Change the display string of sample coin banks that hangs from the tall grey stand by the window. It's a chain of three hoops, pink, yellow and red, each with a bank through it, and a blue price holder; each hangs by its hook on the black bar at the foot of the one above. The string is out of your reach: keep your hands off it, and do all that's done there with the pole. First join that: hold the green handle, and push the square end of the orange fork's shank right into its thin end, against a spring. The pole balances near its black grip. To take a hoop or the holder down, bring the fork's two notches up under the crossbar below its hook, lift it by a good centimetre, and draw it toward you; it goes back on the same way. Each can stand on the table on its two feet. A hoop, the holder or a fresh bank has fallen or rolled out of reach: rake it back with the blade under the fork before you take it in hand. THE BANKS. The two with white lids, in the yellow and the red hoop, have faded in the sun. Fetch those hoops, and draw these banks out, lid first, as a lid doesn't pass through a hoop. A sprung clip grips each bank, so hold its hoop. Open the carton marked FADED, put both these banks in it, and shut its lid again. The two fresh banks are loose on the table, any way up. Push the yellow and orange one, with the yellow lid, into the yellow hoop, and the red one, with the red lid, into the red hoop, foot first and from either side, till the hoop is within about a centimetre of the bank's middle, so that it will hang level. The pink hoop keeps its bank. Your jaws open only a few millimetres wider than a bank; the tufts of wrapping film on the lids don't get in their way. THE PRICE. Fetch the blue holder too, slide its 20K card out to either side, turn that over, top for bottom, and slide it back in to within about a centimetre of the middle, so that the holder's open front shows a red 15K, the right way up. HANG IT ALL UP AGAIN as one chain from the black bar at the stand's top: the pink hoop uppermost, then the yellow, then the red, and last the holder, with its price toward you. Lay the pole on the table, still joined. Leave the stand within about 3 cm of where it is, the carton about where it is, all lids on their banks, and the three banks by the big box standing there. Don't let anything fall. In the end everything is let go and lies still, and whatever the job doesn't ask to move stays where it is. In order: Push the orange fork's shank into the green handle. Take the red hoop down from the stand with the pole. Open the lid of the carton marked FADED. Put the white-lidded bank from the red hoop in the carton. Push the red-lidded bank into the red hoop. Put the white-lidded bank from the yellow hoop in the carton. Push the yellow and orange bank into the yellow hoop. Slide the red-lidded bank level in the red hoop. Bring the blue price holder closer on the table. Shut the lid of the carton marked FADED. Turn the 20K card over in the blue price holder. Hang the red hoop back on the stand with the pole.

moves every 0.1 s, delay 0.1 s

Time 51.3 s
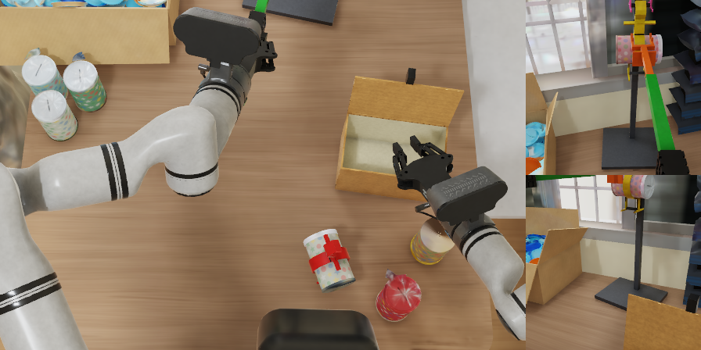C571 R554773357466544583593501537023e612742245 L496737385519560578597500476023e430677305

hold
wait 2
L501499505
L502499510
L504499511
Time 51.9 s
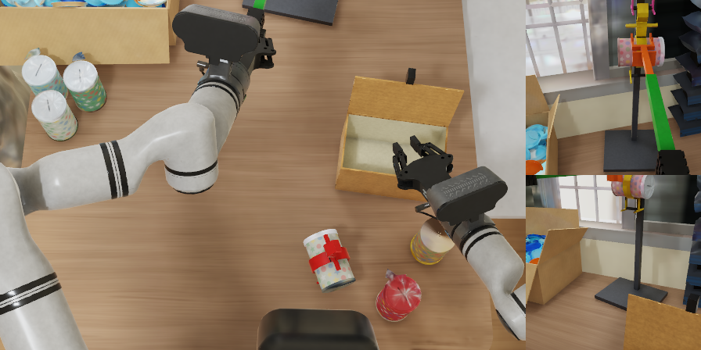C571 R554773357466544583593501537023e612742245 L495736387519559579597501476023e431677305

L506501509
L505502509
L504502508
L504501507
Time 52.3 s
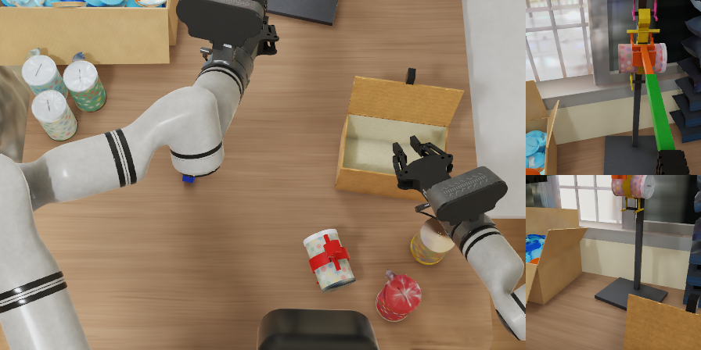C571 R554773357466544583593501537023e612742245 L497736391519559578597501476023e433678306

L503499506
L503496502
L502492500
L502488500
